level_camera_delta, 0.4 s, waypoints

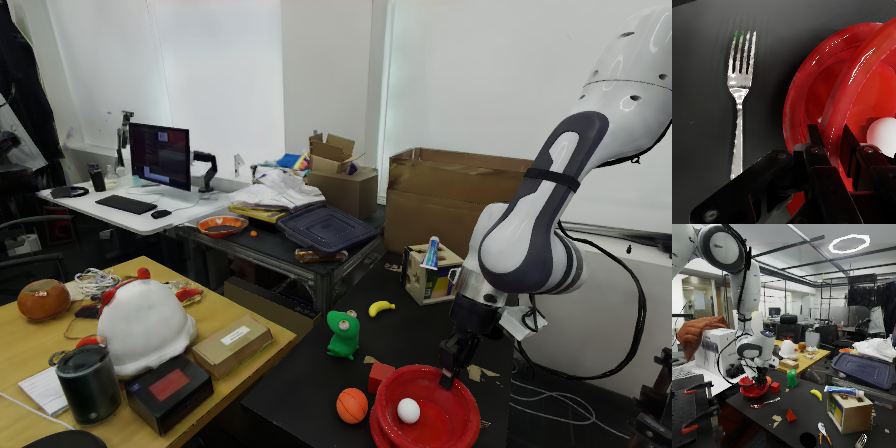R 227 499 468, -24 94 -23, -70 -33 -63, 17. Camera 610, 1 37 93, 100 -2 0

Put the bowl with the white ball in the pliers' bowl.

R494526502502503501483
